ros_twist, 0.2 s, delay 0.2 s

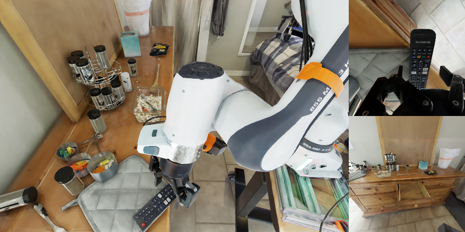R 449 328 43, 12 19 -97, -85 52 0, 76. Camera 387 509 507, 17 -71 -69, -97 -24 0

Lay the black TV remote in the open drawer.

twist: {linear: {x: 0.006, y: 0.007, z: -0.027}, angular: {x: 0.00, y: 0.00, z: 0.00}}
gripper: {position: 0.076}
